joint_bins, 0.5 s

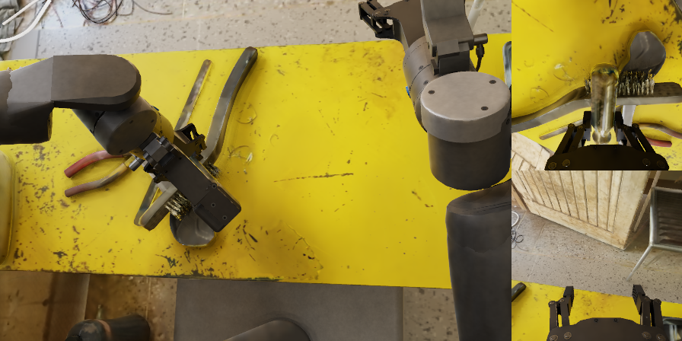R joints -6 21 -2 -124 27 62 -7, 462 -233 256, 78 12 -61, 16 -99 1, 72. L joints -80 24 117 -102 -3 35 -60, 302 68 109, -1 5 -100, -70 71 4, 27. Camera 156 -206 843, 18 23 -96, 4 -97 -22

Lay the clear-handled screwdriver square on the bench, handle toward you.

128 128 128 128 128 128 128 255 121 109 142 112 149 95 129 0
